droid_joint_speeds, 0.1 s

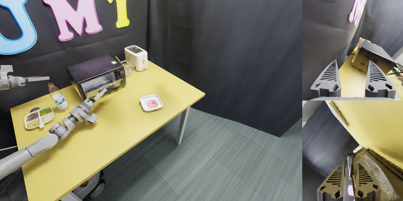R joints -80 2 -6 -108 126 -15 10, 542 -102 127, 98 19 10, -5 68 -73, 47. L joints 126 -18 -9 -166 -18 23 -12, 339 273 176, 94 3 -35, 15 -94 31, 119. Camera 184 -827 747, 55 48 -68, 65 -76 0

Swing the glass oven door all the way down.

[-0.51, -0.06, -0.06, -0.70, -0.54, 0.39, -0.32, 0.60, 0.00, 0.00, 0.00, 0.00, 0.00, 0.00, 0.00, 0.01]
